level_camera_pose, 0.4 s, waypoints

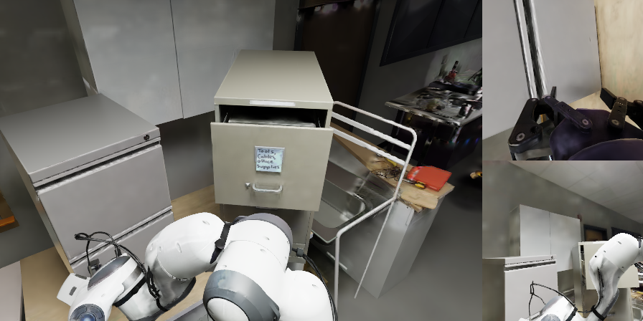R -443 836 597, -35 61 72, 30 79 -53, 88. Camera 1116, 0 54 84, 100 0 0
R389709399465561572530579447088

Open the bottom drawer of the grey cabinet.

R387709399447554565535584459088
